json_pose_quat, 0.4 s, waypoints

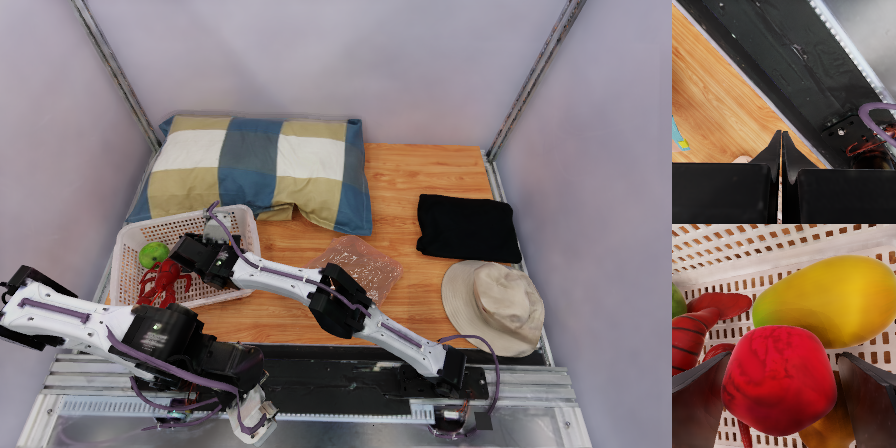R 281 282 61, 69 35 -63, 17 -93 -32, 81. L -25 106 201, -10 -38 -92, -72 66 -20, 0. Camera -149 -38 919, 54 -1 -84, 2 -100 2
{"right": {"position": [0.281, 0.282, 0.061], "rotation": [0.184, -0.903, -0.017, -0.387], "gripper": 0.081}, "left": {"position": [-0.025, 0.106, 0.201], "rotation": [0.119, 0.378, -0.904, 0.159], "gripper": 0.000}}

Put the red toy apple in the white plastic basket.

{"right": {"position": [0.281, 0.281, 0.069], "rotation": [0.188, -0.902, -0.015, -0.387], "gripper": 0.040}, "left": {"position": [-0.025, 0.106, 0.200]}}
